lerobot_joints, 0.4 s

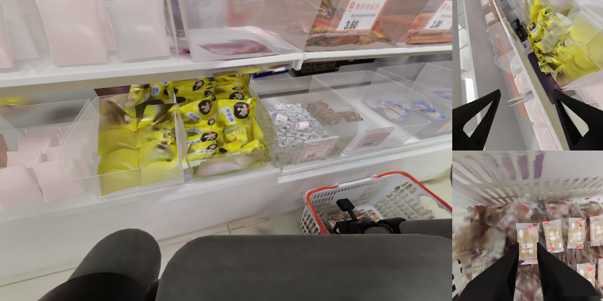R joints -25 67 -78 -79 72 3 3, 309 -393 98, 33 4 -94, 14 -99 0, 29. L joints 48 38 110 -119 57 -74 -83, 188 353 692, 86 -50 -10, 15 44 -89, 89. Torso joints 91. Base. Camera 65 59 813, 70 0 -72, 0 -100 0
{"right_j1.pos": -25.3, "right_j2.pos": 66.8, "right_j3.pos": -78.1, "right_j4.pos": -78.7, "right_j5.pos": 72.1, "right_j6.pos": 3.0, "right_j7.pos": 3.4, "right_grip.pos": 33, "left_j1.pos": 47.8, "left_j2.pos": 38.3, "left_j3.pos": 109.7, "left_j4.pos": -119.2, "left_j5.pos": 57.2, "left_j6.pos": -74.0, "left_j7.pos": -82.5, "left_grip.pos": 99, "t1.pos": 91.0, "forward.pos": 0.0, "left.pos": 0.0, "turn_left.pos": 0.0}

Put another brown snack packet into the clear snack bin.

{"right_j1.pos": -26.3, "right_j2.pos": 67.8, "right_j3.pos": -78.5, "right_j4.pos": -81.0, "right_j5.pos": 72.2, "right_j6.pos": 3.3, "right_j7.pos": 3.4, "right_grip.pos": 24, "left_j1.pos": 47.8, "left_j2.pos": 38.3, "left_j3.pos": 109.7, "left_j4.pos": -119.2, "left_j5.pos": 57.2, "left_j6.pos": -74.0, "left_j7.pos": -82.5, "left_grip.pos": 99, "t1.pos": 91.0, "forward.pos": 0.0, "left.pos": 0.0, "turn_left.pos": 0.0}
